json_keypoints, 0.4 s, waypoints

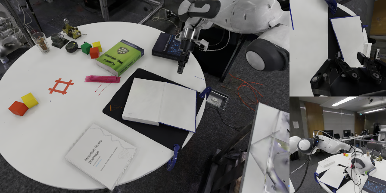R 584 -235 92, -13 73 -67, -4 68 74, 54. Camera 426 440 765, 29 -52 -80, -87 -49 0
{"arm": {"points": [599.8, -322.3, 173.0, 585.3, -260.1, 64.9, 582.7, -210.1, 119.3]}}

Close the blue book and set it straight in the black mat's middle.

{"arm": {"points": [602.3, -311.1, 154.3, 592.5, -247.6, 46.4, 593.7, -197.9, 100.6]}}
